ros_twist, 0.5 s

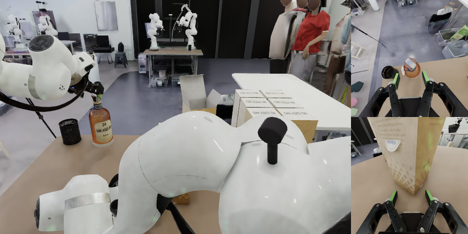R 385 71 24, 59 -69 -42, -76 -65 0, 81. L 701 378 254, 71 -1 -71, -1 -100 0, 66. Camera -159 -14 580, 90 4 -43, 5 -100 0

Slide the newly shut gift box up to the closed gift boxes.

right_twist: {linear: {x: 0.000, y: -0.002, z: 0.001}, angular: {x: 0.00, y: 0.00, z: 0.00}}
right_gripper: {position: 0.081}
left_twist: {linear: {x: 0.000, y: 0.000, z: 0.000}, angular: {x: 0.00, y: 0.00, z: 0.00}}
left_gripper: {position: 0.066}
